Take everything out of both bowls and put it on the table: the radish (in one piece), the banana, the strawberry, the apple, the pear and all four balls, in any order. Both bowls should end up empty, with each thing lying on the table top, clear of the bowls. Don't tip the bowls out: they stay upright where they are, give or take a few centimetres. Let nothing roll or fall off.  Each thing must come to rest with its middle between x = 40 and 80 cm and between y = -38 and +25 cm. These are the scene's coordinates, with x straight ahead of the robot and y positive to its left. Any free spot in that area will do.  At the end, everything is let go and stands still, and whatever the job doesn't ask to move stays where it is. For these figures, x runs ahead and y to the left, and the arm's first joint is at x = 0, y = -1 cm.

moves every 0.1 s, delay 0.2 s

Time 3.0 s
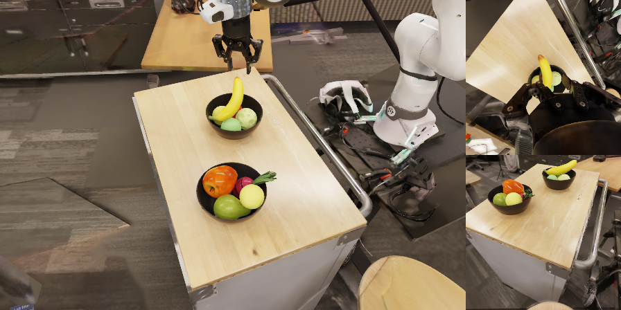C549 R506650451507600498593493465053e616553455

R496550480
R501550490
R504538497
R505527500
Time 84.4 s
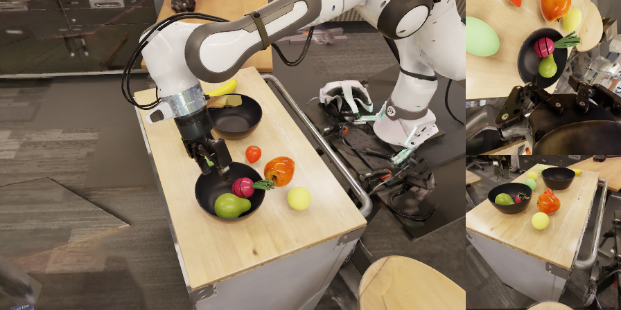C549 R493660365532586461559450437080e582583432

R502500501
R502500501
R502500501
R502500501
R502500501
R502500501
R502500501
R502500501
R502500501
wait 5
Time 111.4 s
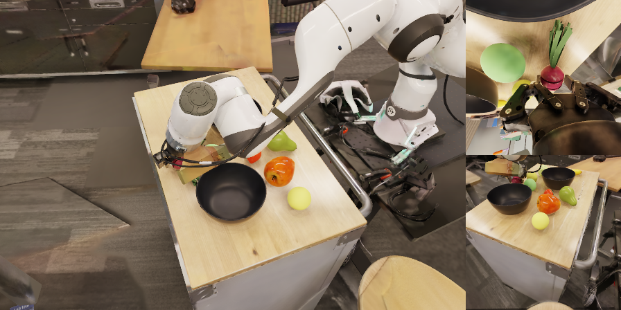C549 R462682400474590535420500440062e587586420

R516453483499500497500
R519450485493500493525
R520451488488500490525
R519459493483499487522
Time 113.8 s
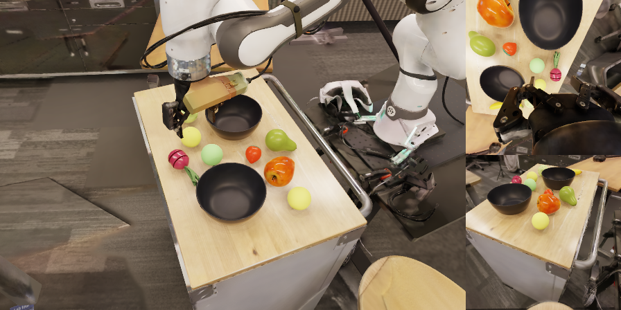C549 R479650395500600500420500440087e593570434

R498501500
R498501500
hold
hold
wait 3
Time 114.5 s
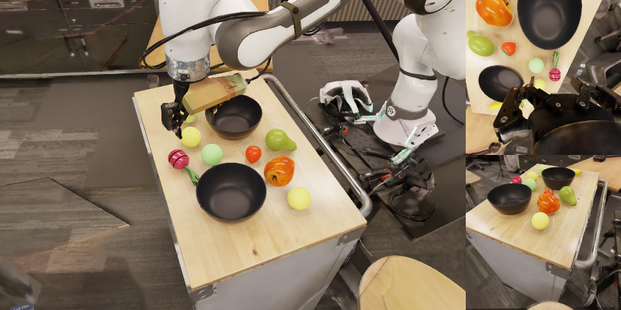C549 R479651395500600500420500440087e593571434

hold
hold
hold
hold
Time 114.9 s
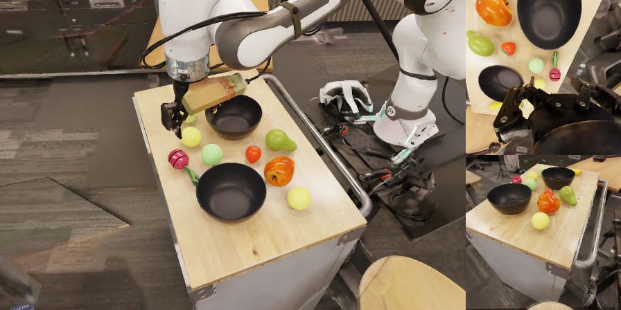C549 R479650395500600500420500440087e593571434

hold
hold
hold
hold
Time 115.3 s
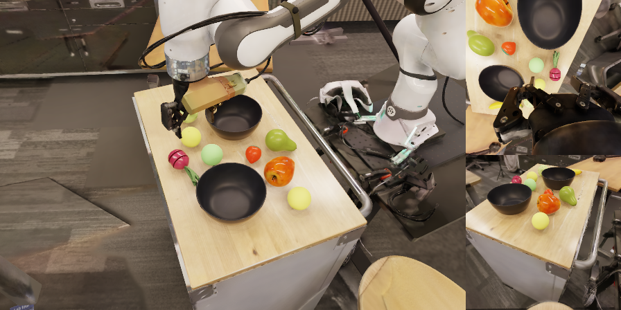C549 R479650395500600500420500440087e593571434

hold
hold
hold
hold
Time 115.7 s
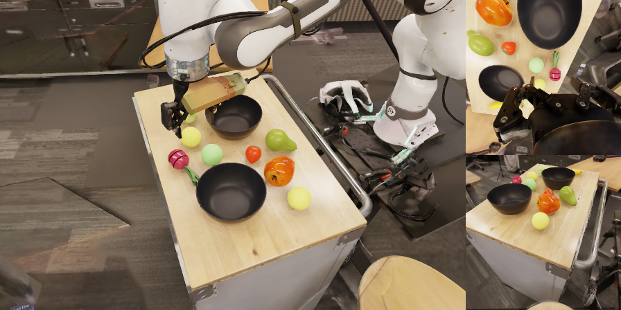C549 R479650395500600500420500440087e593571434

done
